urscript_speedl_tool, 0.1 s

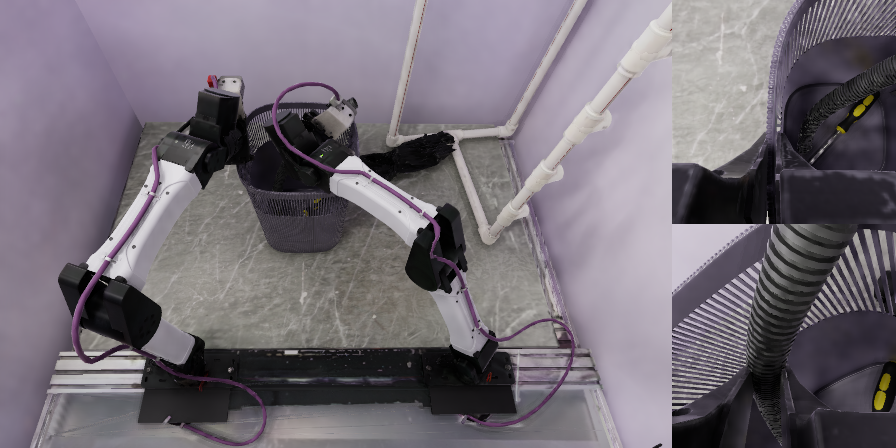R -46 691 647, 13 36 92, 78 53 -32, 20. L -182 660 578, 3 60 80, 100 -6 1, 5. Camera 943, 3 86 51, 100 -3 0

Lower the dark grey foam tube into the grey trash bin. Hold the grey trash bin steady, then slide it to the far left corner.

speedl(in_tool([0.003, -0.002, 0.000, 0.00, 0.00, 0.00]), a=5) # right
rq_move(255) # right
speedl(in_tool([0.000, 0.000, 0.000, 0.00, 0.00, 0.00]), a=5) # left
rq_move(255) # left
